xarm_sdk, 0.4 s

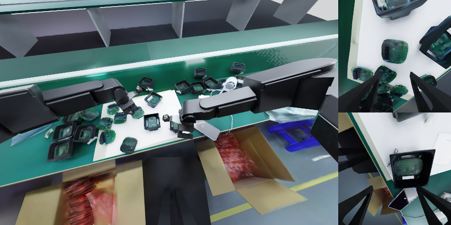R 396 -48 80, -1 1 -100, 99 -10 -1, 99. L 504 252 90, 2 1 -100, -75 -67 -2, 66. Base. Camera 220 28 551, 49 0 -87, 0 -100 0
right.set_servo_cartesian([396.4, -48.0, 79.6, -179.5, -0.6, 84.2])
right.set_gripper_position(844)
left.set_servo_cartesian([503.6, 252.3, 90.5, -178.8, -0.2, -48.3])
left.set_gripper_position(564)
base.move(0.0, 0.0, 0.0)

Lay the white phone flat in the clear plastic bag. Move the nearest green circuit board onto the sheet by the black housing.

right.set_servo_cartesian([404.5, -79.7, 84.0, -180.2, -0.4, 78.1])
right.set_gripper_position(850)
left.set_servo_cartesian([453.3, 249.8, 89.9, -179.6, -0.3, -41.8])
left.set_gripper_position(581)
base.move(-0.1, 0.0, 0.0)
